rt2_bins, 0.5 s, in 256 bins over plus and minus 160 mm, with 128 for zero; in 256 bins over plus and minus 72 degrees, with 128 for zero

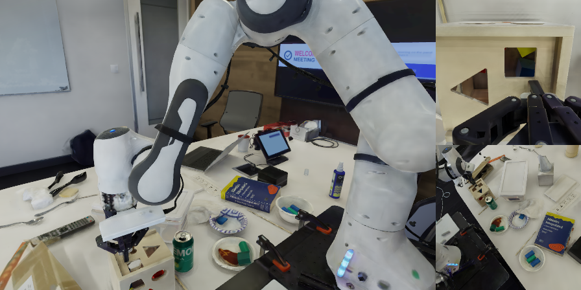R 430 375 141, 1 0 -100, 14 99 1, 0. Camera -111 556 653, 69 -63 -34, -67 -75 3

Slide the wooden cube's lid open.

0 124 102 129 128 128 128 255
